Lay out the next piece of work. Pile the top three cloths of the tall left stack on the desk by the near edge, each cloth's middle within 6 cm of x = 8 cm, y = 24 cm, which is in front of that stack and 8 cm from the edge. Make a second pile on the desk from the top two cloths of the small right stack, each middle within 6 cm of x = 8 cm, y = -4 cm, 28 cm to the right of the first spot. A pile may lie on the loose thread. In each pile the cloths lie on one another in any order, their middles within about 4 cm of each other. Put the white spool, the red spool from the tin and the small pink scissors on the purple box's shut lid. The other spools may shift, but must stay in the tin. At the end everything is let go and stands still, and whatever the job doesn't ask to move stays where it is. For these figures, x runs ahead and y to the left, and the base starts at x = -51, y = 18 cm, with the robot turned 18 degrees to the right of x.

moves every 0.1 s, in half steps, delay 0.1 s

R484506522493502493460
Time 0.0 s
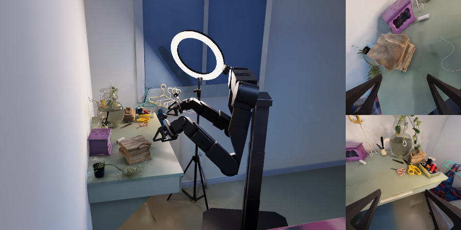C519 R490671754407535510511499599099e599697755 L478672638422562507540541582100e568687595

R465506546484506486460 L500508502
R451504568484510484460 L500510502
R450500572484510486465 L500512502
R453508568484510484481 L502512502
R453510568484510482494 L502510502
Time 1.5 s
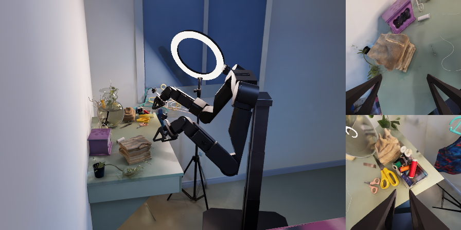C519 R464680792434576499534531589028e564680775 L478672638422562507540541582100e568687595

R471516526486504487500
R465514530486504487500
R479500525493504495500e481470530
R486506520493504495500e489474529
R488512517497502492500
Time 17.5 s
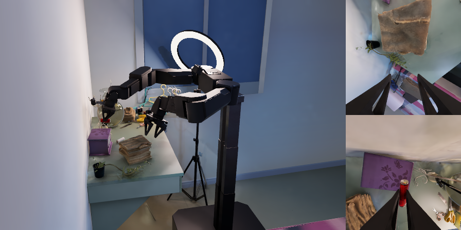C519 R400657674464593505477486596015e456598733 L469658620464590477576543549057e523592564

R498544500501500494500
R502540500
R502536498
R502540498
R505540497
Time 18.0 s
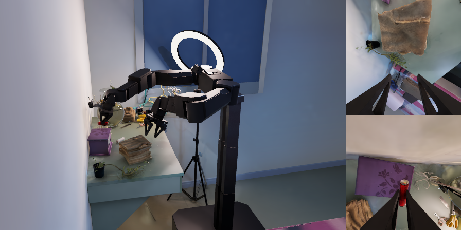C519 R397662674464593505477486596015e456601731 L469658620464590477576543549057e523592564

R505538497
R504538499
R504538499
R506532499
R509526498
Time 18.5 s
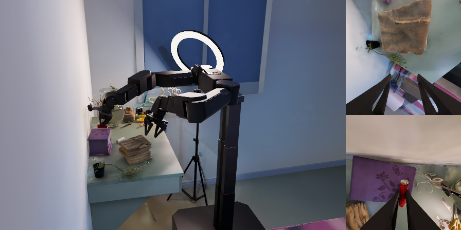C519 R396666674464593505477486596015e456604730 L469658620464590477576543549057e523592564

R511522498
R511522498
R511522498
R511522498
R509516498
R505508497
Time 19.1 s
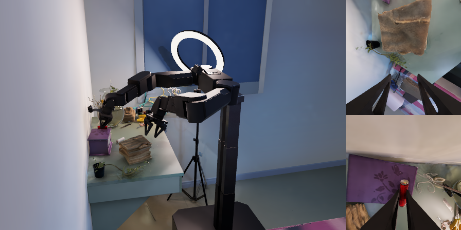C519 R396668674465594506477486596015e456605730 L469658620464590477576543549057e523592564

R503504496
R502504498
hold
hold
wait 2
R500498500500500500540 L499502506
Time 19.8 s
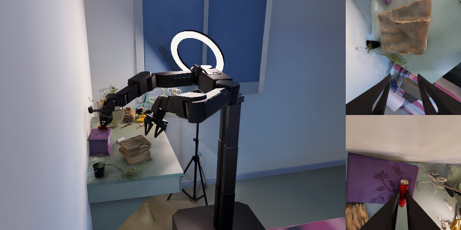C519 R397668674466594506477486596015e456605730 L469658620464590477576543549057e523592564

R500494500500500500540 L496502511
R518470504500500500540 L497504516e477474520
R533446509500500500540 L496506518e475464523
R540434506500496502536 L498500510
R539434518499490504520 L501506515
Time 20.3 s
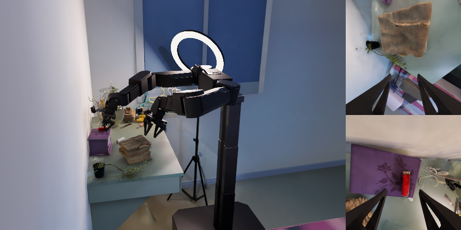C519 R402666673468595506477486596081e456604732 L469658621464590477575543550057e520588567

R553454521500482500506 L498506518
R568478524501478496500 L497508522e474476525
R570484525500478498500 L500508520e474474527
R566486536500476498500e508470567 L497502516
R559488549501476496500e511468576 L498504520500500498500
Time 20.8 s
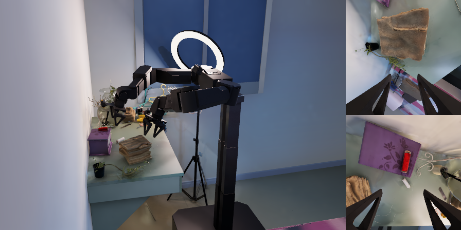C519 R417660678470595501464487592093e456598745 L468659624464590476575543550057e516584571

R539484567500478500500 L498506520
R530490572498480498500 L498510520
R522494578501482496500 L498510520
R517494577500482498500 L498508520e479492520
R512492578500484500500 L497508522e479490522
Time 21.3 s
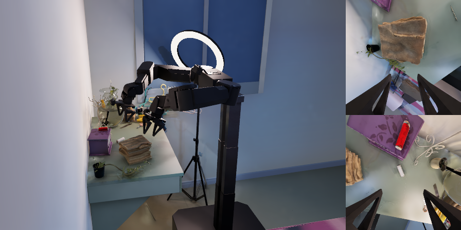C519 R426661692475597496446489583093e460595764 L467659627464590477575543551057e513583573

R512492580500484500500e534478583 L498510518
R512492580500484498500e538478580 L496506518
R511490582500486498500 L497506516
R509492582500486500500 L496508518
R509494582500484500500 L496508518
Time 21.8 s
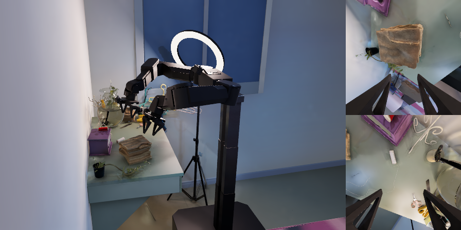C519 R430662710480598492433493573093e468594783 L466660631464590477575543550057e510583576

R508492579502484500500 L496510518
R507492581502486500500 L496512518
R507492581500486500500 L496512518e479496522
R507492581500488500500 L498512518e479496522
R503494582502488500500 L497512516
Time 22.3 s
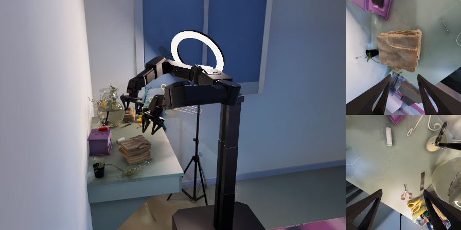C519 R434663728486598488420496560093e478593798 L465660635464591478575542551057e507582579

R501494582502488500500 L495508515
R496494587500490500500 L495510515
R495494591500490502500 L498512518
R495494591502492502500 L497514516
R496494589502492500500 L497516516
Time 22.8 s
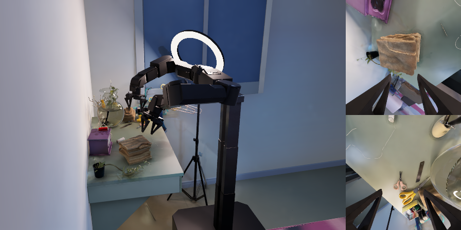C519 R438664745492599486411500545093e489594809 L464661637463590477575543550057e504582583

R488496587502490500500 L497518516
R479500590502490500500 L501522516
R467504589502492500500 L503526515
R457508587502492500500 L501528513e482512517
R450512583502492500500 L500526512e482512517
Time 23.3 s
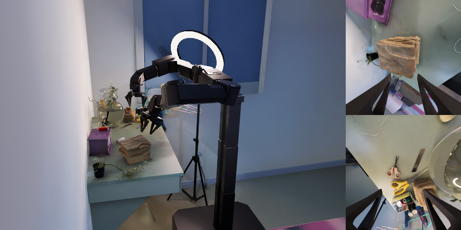C519 R437666762498599484404502528093e494595813 L462662639462590477575544550057e501582585

R445516578504492499500 L502528509
R444520570505492497500 L502526509
R443522566503490496500 L505532507
R445524568502490498500 L505532507
R445526568504492499500 L503532505
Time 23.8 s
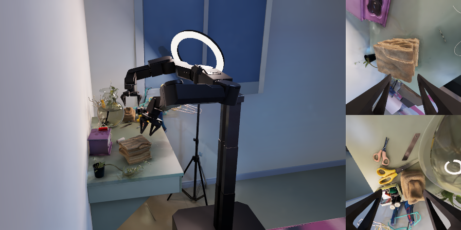C519 R427670778503599485401505513093e488596809 L462665641463590477575543551057e499583587

R460536547 L501528504
R472542525500506500500 L503528505
R490542516 L503524507
R490522510 L505522507
R493516505 L503520505
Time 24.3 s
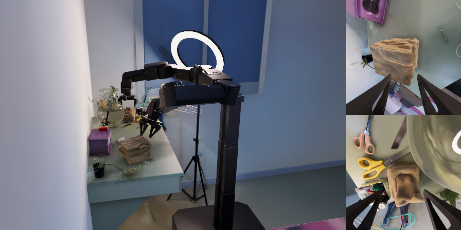C519 R421679786505599486401506509093e481603803 L462667640464590477575543551057e498585587

R495518505 L503520505
R500524502 L503520505
R499518504 L503520505e494526499
R497514504 L503520505e494528499
R495514503 L507522506
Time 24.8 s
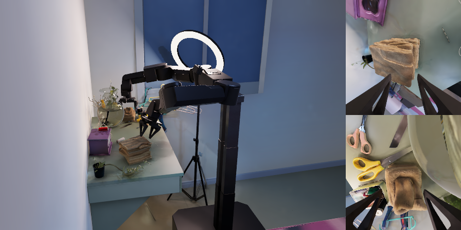C519 R421684786505599486401507509093e481606803 L461669640464590477575543550057e498586587

R497516504 L504514503
R497516504e493494492 L502514502
R497510504e495490495 L502514502
R500502510506498499500 L502514502
R487484501 L504514503
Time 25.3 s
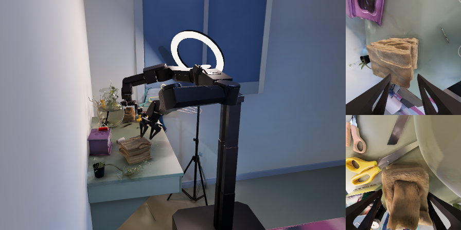C519 R422689786507599486401508510093e480607802 L462670640464590477575543550057e497588587

R488484500 L504514503
R488486500 L504510503
R488486500
R492490500
R496496501
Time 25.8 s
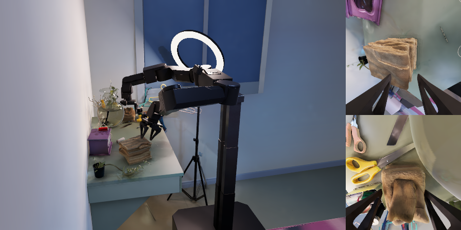C519 R421688786506599486401507510093e480607802 L462671641465591477576542550057e497589587

hold
hold
hold
R500498502500500500468 L500502500500500500460
R500496502500500500468 L500502500500500500460
R500496502500502500481 L500502500500500500460
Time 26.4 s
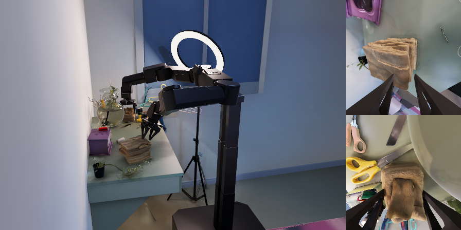C519 R421687786505599486401507509075e480606802 L462671641465591477576542550034e497589587

R500498500500502502493 L500500500500500500477
R500500498498500500493 L500502500500500500491
R504500499498500500493 L500502500500500500492
L500502500500500500492
R504502501 L500500500500500500492
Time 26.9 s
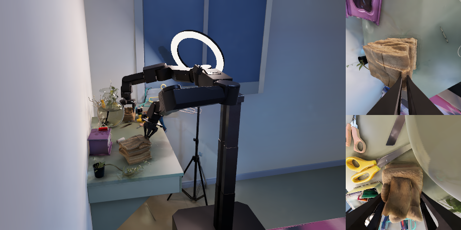C519 R421687786505599487401506510069e480606802 L462671641465591477576542550009e497589587

R503500496
hold
hold
hold
hold
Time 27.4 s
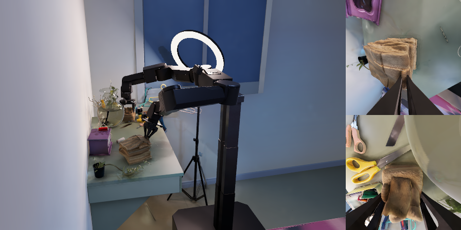C519 R421687786505599487401506510069e480606802 L462671641465591477576542550009e497589587

hold
hold
R501500504
R501498504500500500514
R502498502500500500510
R500498502500500500506
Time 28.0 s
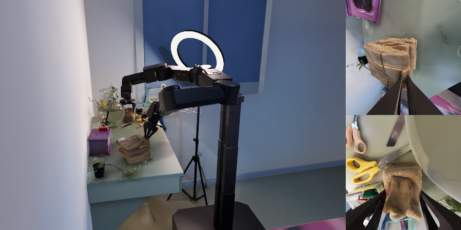C519 R421686786504599486401506510075e480606802 L462671641465591477576542550009e497589587

hold
hold
hold
R500500502500500500483
R500500502500500500483
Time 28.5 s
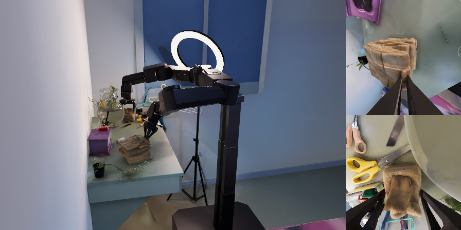C519 R420686786504599486401506510074e480606802 L462671641465591477576542550009e497589587

R500500502502500500492
hold
hold
hold
R500502500500500500506
R500470500 L507468508500516500492
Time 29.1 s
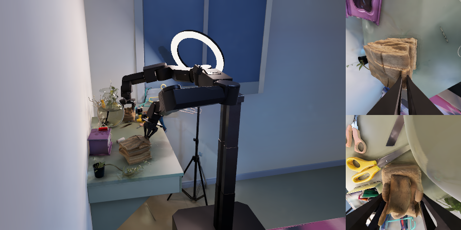C519 R420686786504599487401505510066e480605802 L462671641465591477576542550009e498588587

R500440500 L516436513500532500492
R503428495 L514410511501536504492
R513438488 L515400505501534504492
R529470477500502498500 L520414504502530502492
R535492469498504500500 L517418508503530505492e553454470
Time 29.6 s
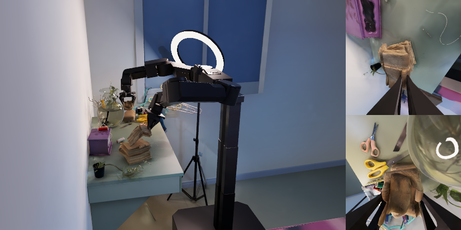C519 R421672784503599485401505512066e483598805 L466657645461591487588541525009e504578584

R536508475 L514440503501520504492
R537508469498500498500 L512452509503522505492
R535504458498506502500 L520458521502532500492
R549506453498502500500 L513464515502534502492
R553510452496500499500 L504478509501534504492
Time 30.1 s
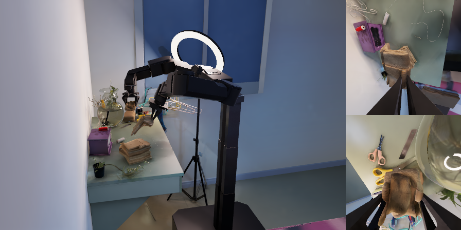C519 R428672777501599485402504519066e489595810 L471646650460591500591540500009e511571581

R549508449496500499500 L502492502501532504492
R549506451498502500500 L501492504502532502492
R545508450498502500500 L496494507502532502492
R548508447496502499500 L494496509501532504492
R546510448496502499500 L498502510502532502492e498520489
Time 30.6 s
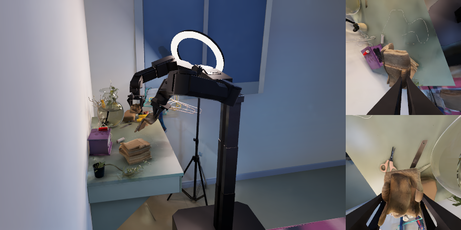C519 R437673766498599483403502524066e495596814 L474645654462591515585540467009e513570580

R547512449496502497500 L500508512502532502492e494526491
R544514448496504497500 L499514514504532501492
R542514443496502497500 L504520509500534498492
R542518443496502497500 L503522513500534498492
R542522443499502496500 L503528515502532498492
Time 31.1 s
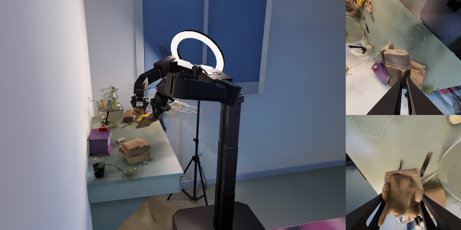C519 R444673755493598481405500531066e496596815 L474647658467591527568542440009e511574579

R543522442499500496500 L505534515503534496492
R540520437496500497500e480522490 L507538516501536496492
R541520433496500497500e477524485 L507538518500536498492e478562497
R541518433496500497500 L509538516502536498492e480564496
R538514434498498498500 L512540509505530497492
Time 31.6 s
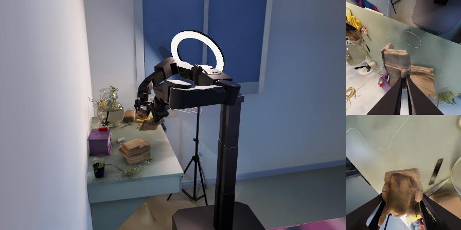C519 R450676743491598480408500539066e493599814 L475655661478591536544542421009e508584578

R540516435498498498500 L516542493501524496492
R540518435496500497500 L521542470500512498492
R542518435496500497500 L531544451
R542518435496500497500 L534544434
R542516435496498497500 L534544434
